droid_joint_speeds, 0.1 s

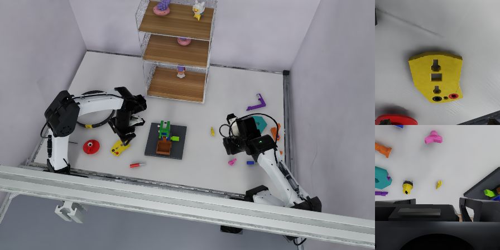R joints 30 51 47 -51 0 0, 211 -279 175, 50 29 -82, -50 87 0, 69. L joints -43 111 82 -76 1 0, 215 199 70, -19 19 -96, -69 -72 0, 77. Camera -390 -180 1202, 53 7 -84, 15 -99 1

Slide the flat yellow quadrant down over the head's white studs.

[0.00, -0.06, 0.00, -0.05, 0.02, 0.01, 0.29, 0.02, 0.03, -0.26, 0.35, 0.00, -0.07, 0.20]
